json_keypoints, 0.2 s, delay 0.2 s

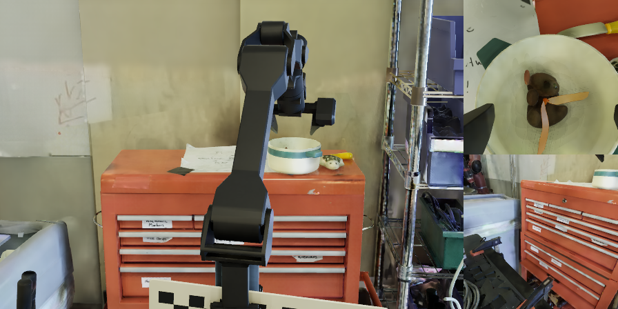R 613 -74 97, 64 -8 -76, -13 -99 0, 75. Camera -700 -62 386, 96 10 -26, 10 -100 0
{"arm": {"points": [536.0, -64.4, 188.6, 618.7, -27.1, 96.9, 606.8, -121.0, 96.9]}}

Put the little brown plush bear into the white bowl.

{"arm": {"points": [503.8, -61.1, 220.3, 589.1, -18.1, 130.5, 575.8, -123.0, 129.9]}}
